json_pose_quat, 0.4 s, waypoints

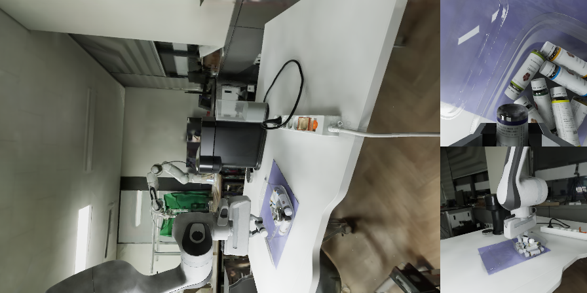R 556 67 91, -1 -2 -100, 35 -94 1, 23. Camera 44 -495 315, 88 46 -11, -8 -9 -99
{"arm": {"position": [0.556, 0.067, 0.091], "rotation": [0.008, 0.984, 0.177, -0.005], "gripper": 0.023}}

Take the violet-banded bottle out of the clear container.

{"arm": {"position": [0.497, 0.103, 0.089], "rotation": [0.002, 0.999, 0.054, -0.004], "gripper": 0.018}}
